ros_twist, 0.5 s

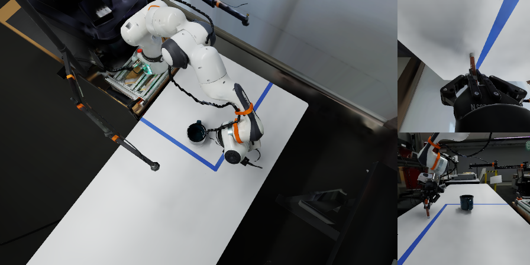R 653 -57 73, -1 67 -75, -100 -1 0, 17. Camera 646 -521 1310, -16 24 -96, 82 57 0

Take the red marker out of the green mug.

twist: {linear: {x: 0.000, y: 0.000, z: 0.000}, angular: {x: 0.00, y: 0.00, z: 0.00}}
gripper: {position: 0.000}
